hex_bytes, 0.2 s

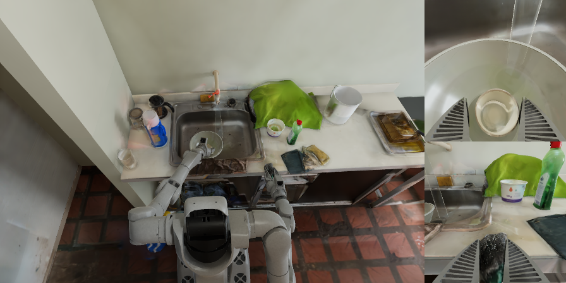R 335 1324 666, -4 38 93, 100 -1 4, 44. L -67 1430 904, 15 75 64, 97 0 -23, 95. Camera 1342, -2 83 56, 100 2 0

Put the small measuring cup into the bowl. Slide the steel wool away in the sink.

7FD7FF8038007F18037258078017FE80280C7FC007
